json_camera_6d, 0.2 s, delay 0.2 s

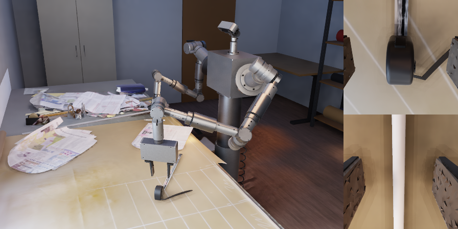R -117 28 2322, -9 94 34, 4 -34 94, 45. L -47 251 1445, 3 87 49, 97 9 -22, 62. Camera 837, 0 -94 -34
{"right": {"position": [-0.117, 0.028, 2.322], "rotation": [-0.995, -0.096, 0.009, 0.041, -0.338, 0.940], "gripper": 0.045}, "left": {"position": [-0.047, 0.251, 1.445], "rotation": [0.230, -0.488, 0.842, 0.973, 0.088, -0.215], "gripper": 0.062}}

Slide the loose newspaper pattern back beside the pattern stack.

{"right": {"position": [-0.123, -0.005, 2.293], "rotation": [-0.960, -0.078, -0.268, -0.228, -0.332, 0.915], "gripper": 0.046}, "left": {"position": [-0.047, 0.251, 1.445], "rotation": [0.231, -0.487, 0.842, 0.972, 0.088, -0.216], "gripper": 0.063}}
